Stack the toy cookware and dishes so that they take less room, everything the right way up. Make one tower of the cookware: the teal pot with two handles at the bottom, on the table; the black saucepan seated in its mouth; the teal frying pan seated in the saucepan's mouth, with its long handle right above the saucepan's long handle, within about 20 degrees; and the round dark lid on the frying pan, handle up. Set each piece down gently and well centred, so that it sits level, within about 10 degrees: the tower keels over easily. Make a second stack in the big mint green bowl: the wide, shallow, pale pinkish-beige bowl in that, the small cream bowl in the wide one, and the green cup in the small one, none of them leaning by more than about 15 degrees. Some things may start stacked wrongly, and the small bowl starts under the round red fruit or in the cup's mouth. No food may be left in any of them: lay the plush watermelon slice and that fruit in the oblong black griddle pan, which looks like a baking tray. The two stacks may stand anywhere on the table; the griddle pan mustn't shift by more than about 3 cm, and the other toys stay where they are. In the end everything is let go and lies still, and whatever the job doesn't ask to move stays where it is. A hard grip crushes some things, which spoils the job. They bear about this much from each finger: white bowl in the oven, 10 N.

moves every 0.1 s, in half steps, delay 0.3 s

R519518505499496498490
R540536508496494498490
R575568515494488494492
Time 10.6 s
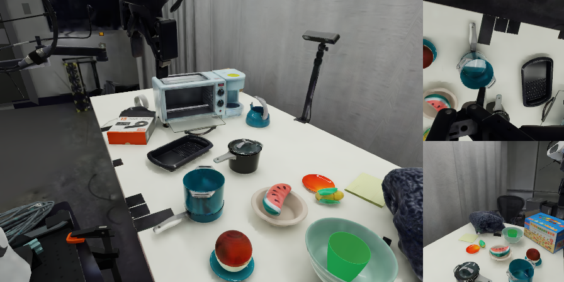C528 R469529371489596526438473574088e370458299

R602594522492482491500
R626616526489478490500
R640626529487476490500
R650628530485474491500
R658626532485472491500
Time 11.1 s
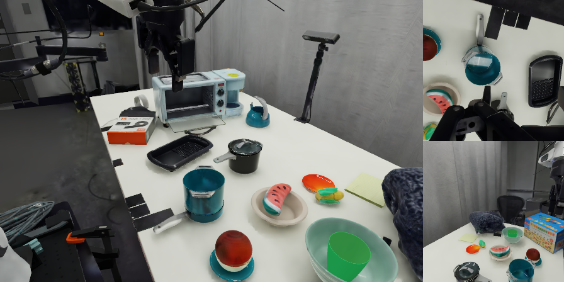C528 R478538373491597524434477572078e378455304

R662626534485472491500
R664626533485472491500
R665628535483472492500
R665628535483472492500
R665628535485472491500
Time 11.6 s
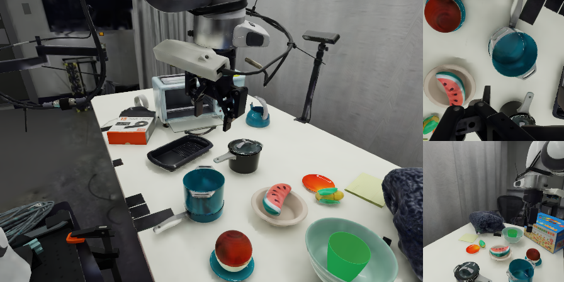C528 R502562377494599515423486562078e404452321

R665628535485472491500
R655618531485474491500
R646606528486476492500
R621582522489482493500
R601560515494488494500
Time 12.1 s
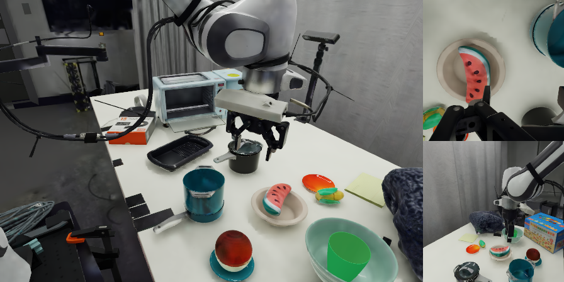C528 R526586383497600506414494550078e432462339

R572532510497492495500
R550510505500496496500
R533498503
R522492501
R517492501
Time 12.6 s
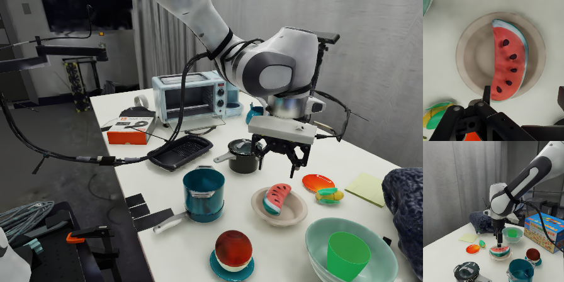C528 R542601386498600500410499544078e447475348

R513494499
R511496498
R506498499
hold
hold
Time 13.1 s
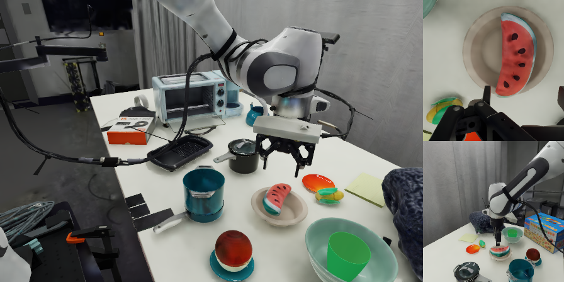C528 R545600387500600501410500543078e448476349

hold
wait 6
R489522490498506501492
R480544479498512501492
R475564475500516500494
R474578474501516497500
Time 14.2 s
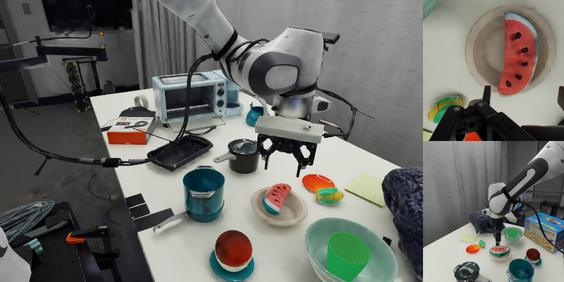C528 R546600387500600500409500542076e448477349

R482578483502514496500
R489574493502510496500
R494566501504508495500
R499560506504508495500
R499540506504506495500
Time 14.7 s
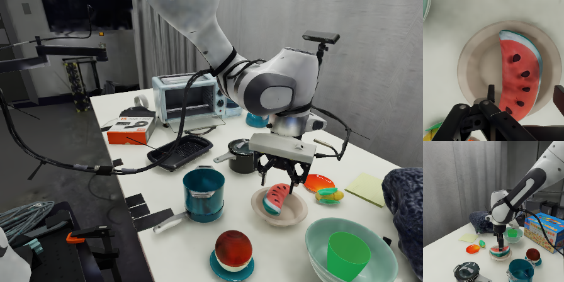C528 R542611382498600498412499547069e451479350

R501522506504506495500
R504508507507506496500
R504500507507506496500
R506500506507506496500
R506500506504506495500
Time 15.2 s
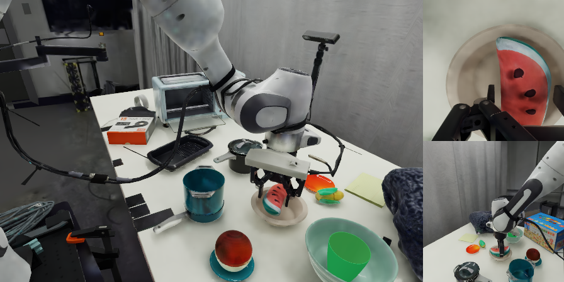C528 R541620382498600497412499547069e453483351

R502500503502504496500
hold
R496502500
R493502500
R493502500
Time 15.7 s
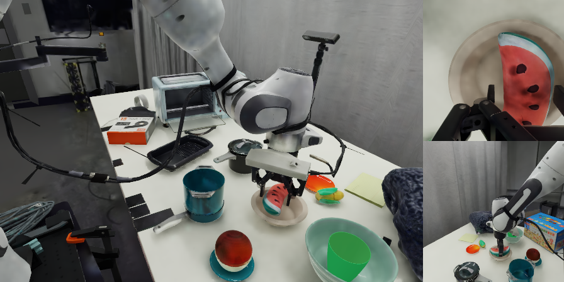C528 R542620383499600500413500549069e454483351

R496500500
hold
hold
R501496497
R500496496
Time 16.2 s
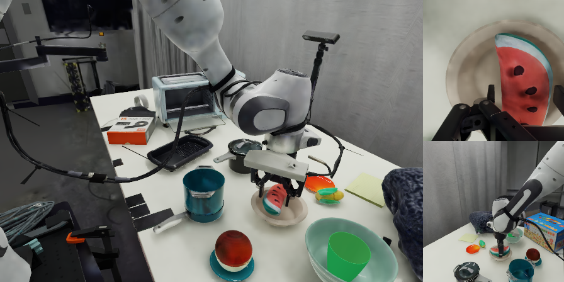C528 R542620383500600500413500549069e453483351

R500496496
R501496497
hold
hold
hold
R499498498500500500460
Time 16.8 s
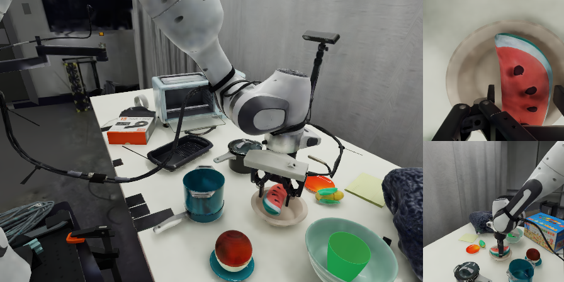C528 R542620383500600500413500550069e453483352

R499498498500500500460
R499498498500500500460
R497500499501500502460
R497502499501500502460
R497502499501500502460
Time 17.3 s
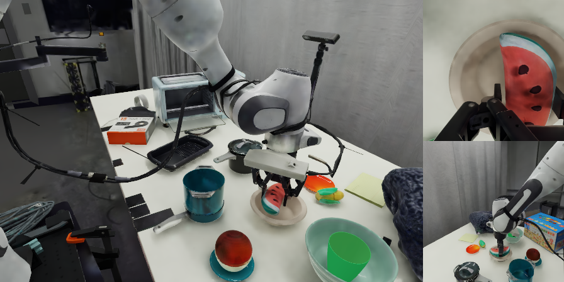C528 R542620383500600500413500550052e453483352

R497502499501500502460
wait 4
R497476499
R498450501
R488408512
R480374524502502503490
R448370557500504504490
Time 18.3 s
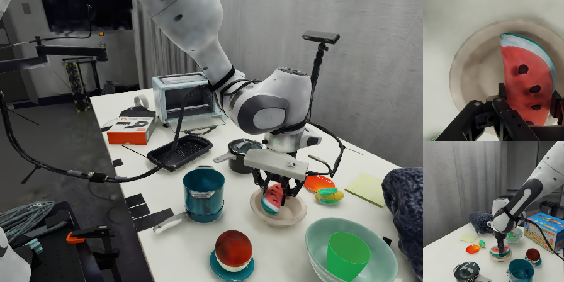C528 R542619383500600500413500550047e452482351

R422380588501504506490
R397418615499504506490
R385452629499504506490
R384478632498504504490
R386490628498506504490
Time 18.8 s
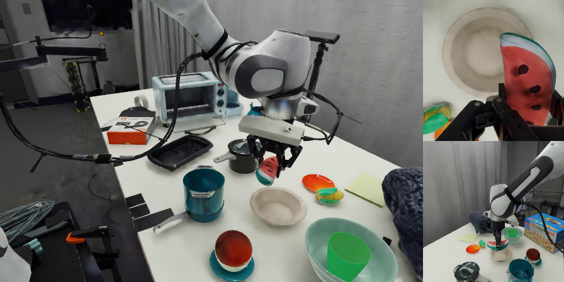C528 R536600392497600503414496551047e444473349

R393492627498506504490
R397488627498506504490
R398486628498506504490
R400484632499506506490
R402484635499506506490
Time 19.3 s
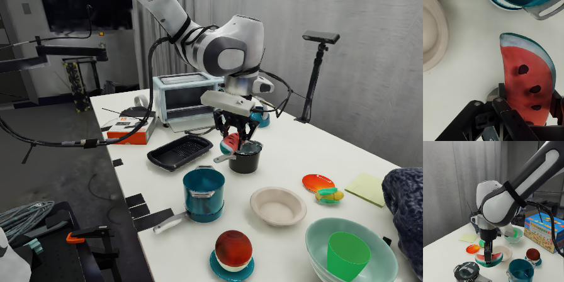C528 R513596419493600505416492553047e435469354

R405484640499508506490
R410496644500508504490
R412512648500508504490
R426562632499506506490
R440604617498506504490
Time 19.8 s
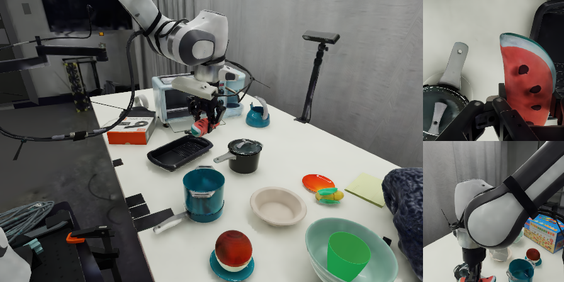C528 R491593444490599506418488555047e429470361

R473640582
R500660557
R517644539
R522620531
R522582531
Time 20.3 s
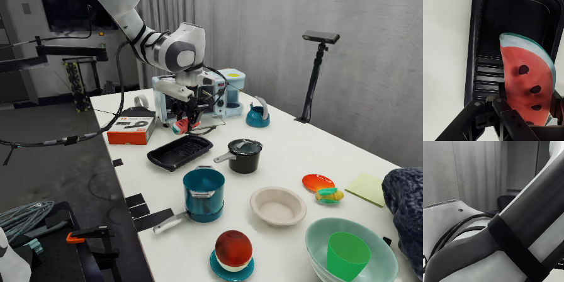C528 R474605462487599506419486557047e428478371

R520556532
R517532532
R516518530
R515512528
R514510527
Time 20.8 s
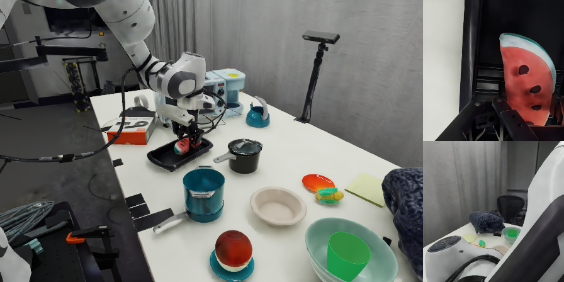C528 R475623463487599505420487558047e432488378

R511510522504500500523
R506510513503500501523
R504508507501500502523
R501502502500500500516
R500498500500498500507
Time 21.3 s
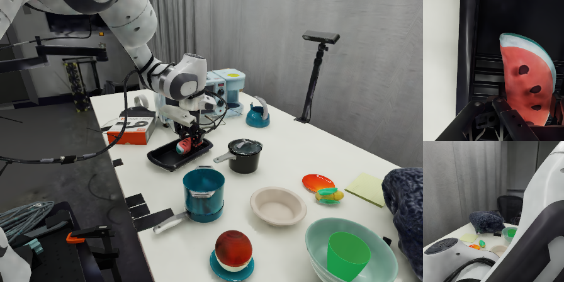C528 R476624466488599506420486559051e433491379

R498496497
R498496497
R497498495
R497498495
R497498495
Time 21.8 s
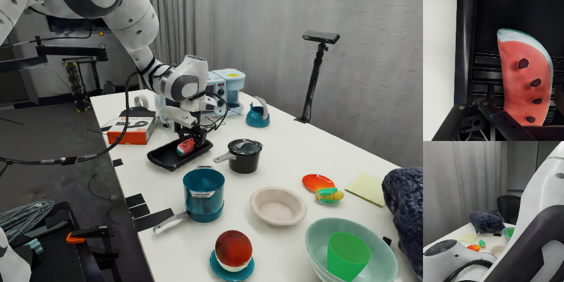C528 R477625467488599507420486558070e434492380

R497498495
R497498495
R497498495
R497498495
R497498495
R499498494
R499498494
R500498496
R500496496
R501496497
R501496497
R501496497
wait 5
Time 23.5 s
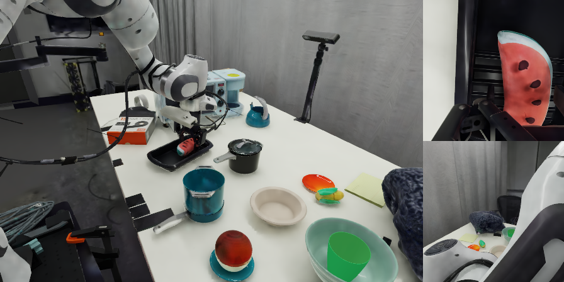C528 R477625466488599507420486558070e434491379

R503476498
R505450497
R512404485497504499500
R519370474497508499500
R530370427496514498500
R538384383493520497500
R541426341492524495518
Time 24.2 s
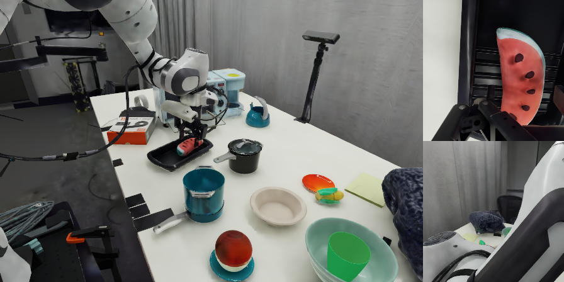C528 R478618466488599507420486558070e433487377

R541458318492526495518
R535482309492528495515
R538492313494528494505
R539494319498526492500
R542492324498524489500
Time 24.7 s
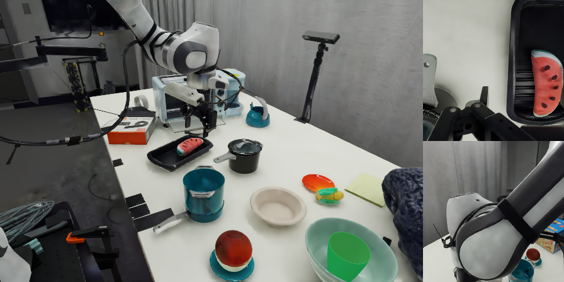C528 R487600444489599505427489567085e429472363

R543490326498522489500
R544488327498522489500
R547486328498522489500
R550486329498522489500
R554486331498522489500
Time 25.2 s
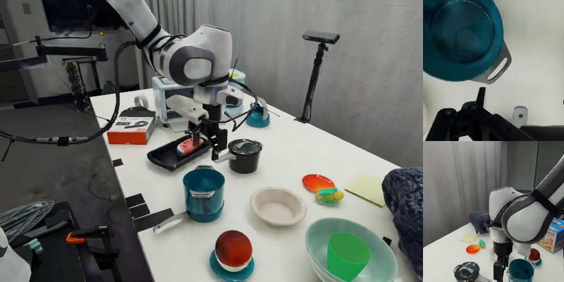C528 R495600408491600502439493579088e427463349

R555486333500522488500
R556490334500522488500
R558494335497522488500
R554504352497520488500
R554512366497518488500
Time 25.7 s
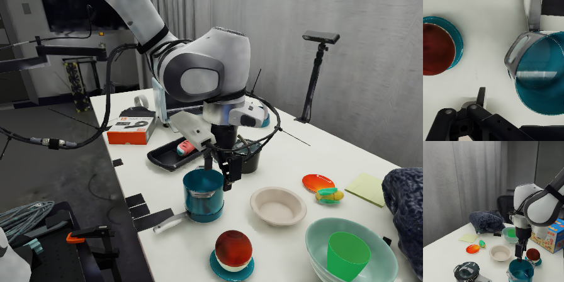C528 R503600374494600501452496588088e425458338

R547516401498512489500
R542518427499506491500
R536514464499502491500
R534512486500502493500
R531510500499502494500
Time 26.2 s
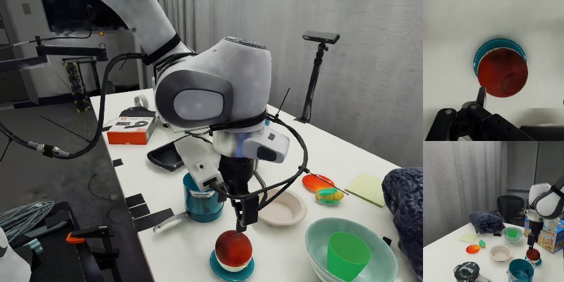C528 R509601346497600500463498593088e426457331

R530508503499502494500
R532506502499502494500
R532504502500502493500
R527504502
R523504503
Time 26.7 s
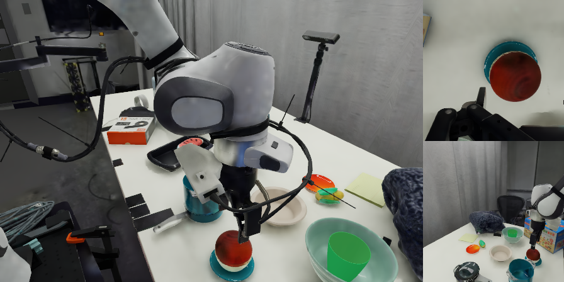C528 R509602343497600500463499593088e426457330

R515502502
R510500501
R504500502
hold
hold
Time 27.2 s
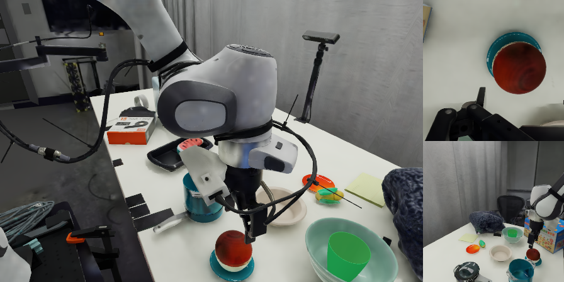C528 R513603343500600500464500593088e428458331

R497498499
R497498499
R497498499
R497498499
R496498500
R496498500
R496498500
R488526500
R482548502
R481556500
R485564502
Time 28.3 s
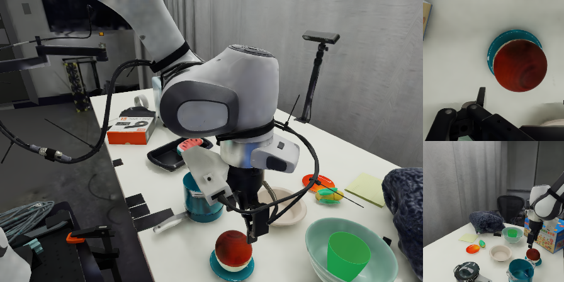C528 R513603343500600500464500593088e429458332

R490560504
R497552502
R497538499
R501532497
R503528498
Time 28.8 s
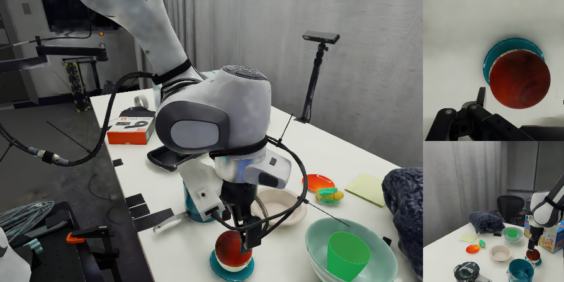C528 R511612343500600500464499593088e433461335

R504526500
R506526501
R506528501
R507528503
R507522503
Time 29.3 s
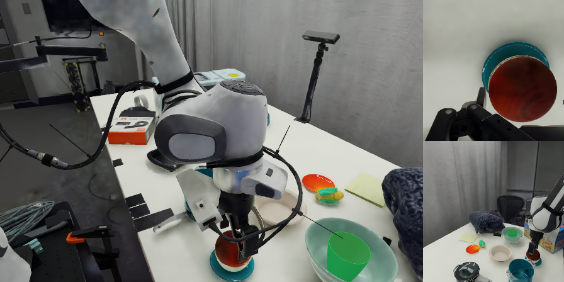C528 R510616343500600500464500593088e436463337

R508516502
R508512502
R509508504
R509508504
R509508504
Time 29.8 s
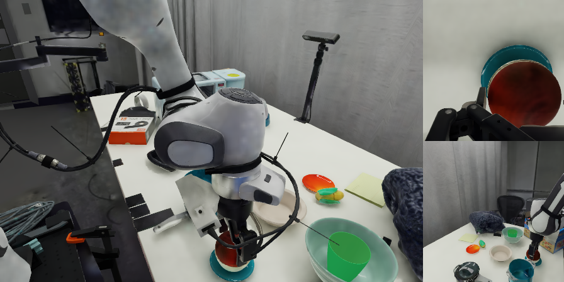C528 R510619343500600500464500593088e438465338

R506508501
R504506500
hold
hold
hold
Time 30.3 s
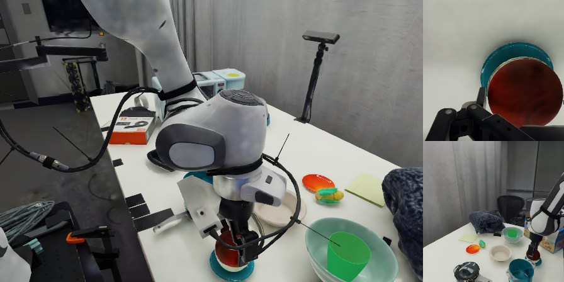C528 R510620343500600500464500593088e439465338

hold
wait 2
R498498501500500500460
R498498501500500500460
R498498501500500500460
R497498499498500501460
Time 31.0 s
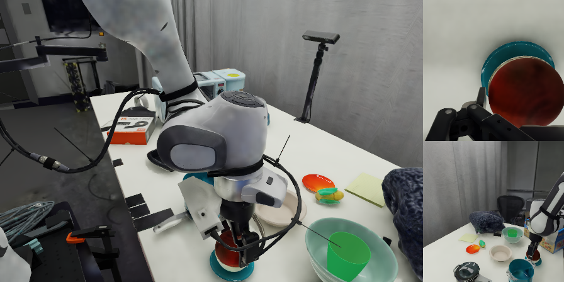C528 R511621343500600500464500593086e440466338

R496498500498500501460
R496498500498500501460
R496498500498500501460
hold
hold
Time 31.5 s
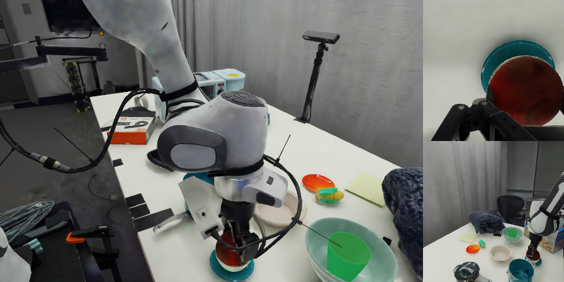C528 R511621343500600500464500593071e440466338

R496500498
R496500498
R497500495
R495500496
R495500496
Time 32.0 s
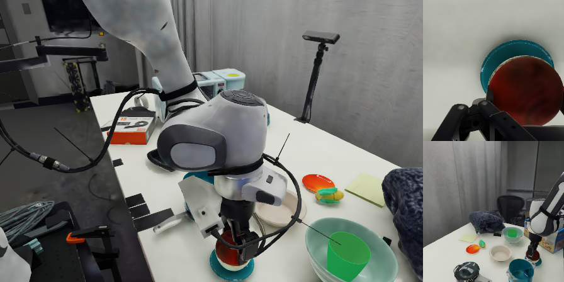C528 R511620344500600500464500593071e440466338

R496500498
R496500498
hold
hold
hold
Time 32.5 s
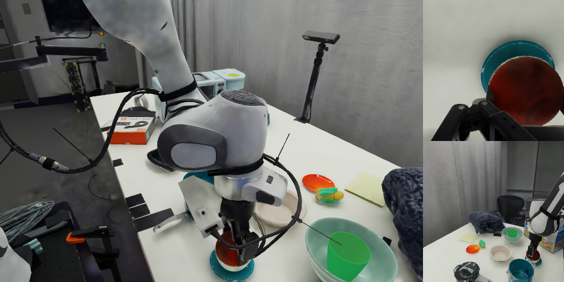C528 R511620343500600499464500593071e439465338

hold
R498472501
R498446501
R499400506503496501490
R496362512506492501490
R484334535507486503490
R471320556509484504490
R449350597510482505490
R433386628510480505490
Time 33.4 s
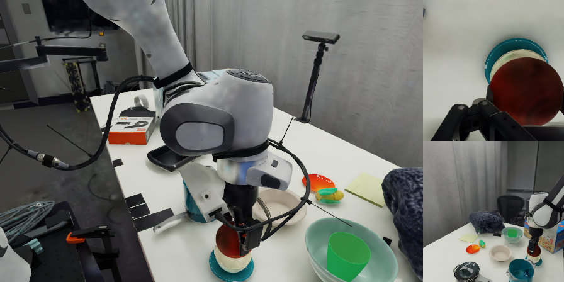C528 R511609343497600498461501592071e432461335

R420440652510478505490
R415480663508478505490
R414504666509480506490
R416514669509480506490
R422514667510482508490
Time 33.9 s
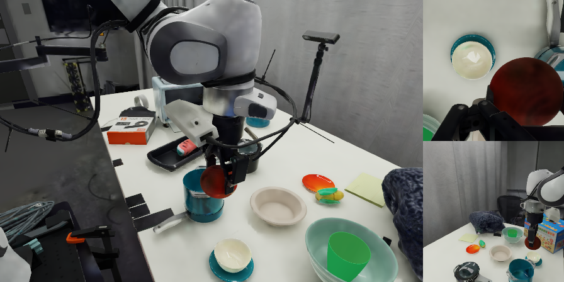C528 R501587362493600502450494586071e415453326

R428516669510482508490
R432518673510482508490
R437518680511482507490
R437520684511482507490
R438522686511482507490
